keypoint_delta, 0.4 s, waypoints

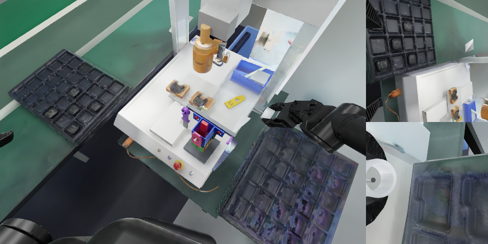R 363 708 379, -25 85 46, -56 26 -78, 51. L -512 507 247, 56 58 59, 73 -1 -69, 94. Camera 711, 0 90 44, 100 0 0

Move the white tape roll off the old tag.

R504499496495503493506498507
